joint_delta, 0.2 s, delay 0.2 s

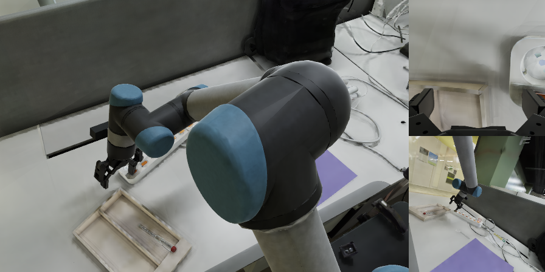R joints -167 -51 93 -130 -70 -7, 587 354 65, -11 32 -94, 31 -89 -34, 85. Camera 77 339 853, 54 -28 -80, -47 -88 0

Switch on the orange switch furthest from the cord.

R500511502488500500501
